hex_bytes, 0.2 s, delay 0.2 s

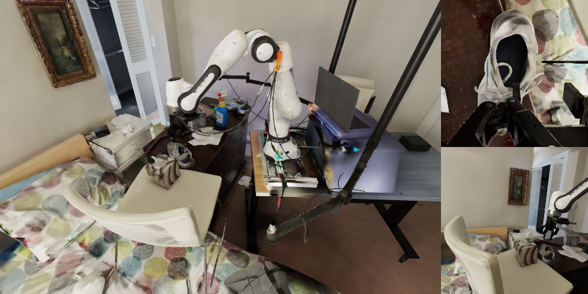R -249 720 993, -7 99 -8, -67 -10 -73, 49. Camera 902, 0 62 79, 100 0 0

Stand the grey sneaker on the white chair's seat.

8267FC98E8067F48576A9
